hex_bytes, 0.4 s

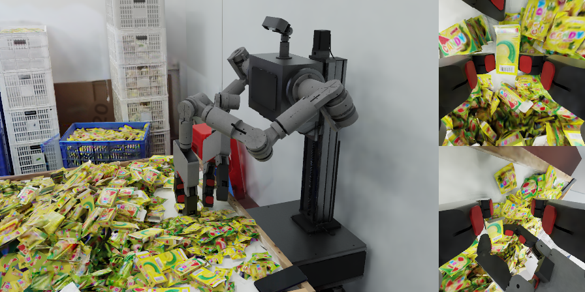R -19 824 1612, -2 76 -65, 44 -58 -69, 106. L -135 856 1587, -4 98 17, 33 17 -93, 28. Camera 883, 0 34 94, 100 0 0

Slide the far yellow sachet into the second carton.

80D81C7DF7FA80D80F00C8017F48008088017F6D59
